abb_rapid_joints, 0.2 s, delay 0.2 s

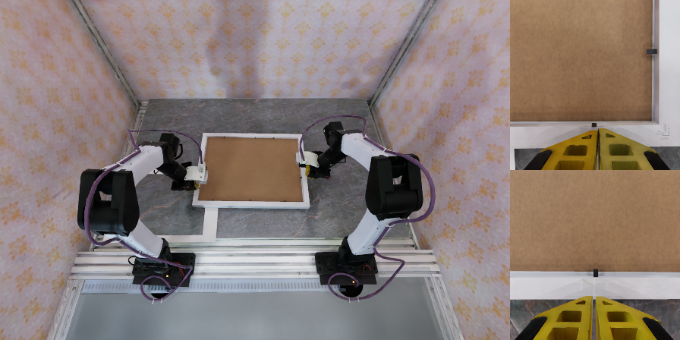R joints 5 103 67 -51 -24 -82, 318 -208 58, 1 41 -91, 100 -4 -1, 0. L joints 0 95 57 -52 24 89, 270 223 55, -3 -40 -92, -100 3 1, 0. Camera -112 3 852, 49 0 -87, 0 -100 0
T_ROB_R: MoveAbsJ [4.8,103.2,67.4,-51.3,-24.0,-82.4], vmax, fine, tool0;
T_ROB_R: g_MoveTo 0.0;
T_ROB_L: MoveAbsJ [0.4,95.0,57.2,-52.0,24.1,88.9], vmax, fine, tool0;
T_ROB_L: g_MoveTo 0.0;

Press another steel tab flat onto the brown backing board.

T_ROB_R: MoveAbsJ [5.6,105.0,65.0,-45.9,-24.1,-81.1], vmax, fine, tool0;
T_ROB_L: MoveAbsJ [1.1,97.1,55.4,-47.8,24.2,89.8], vmax, fine, tool0;
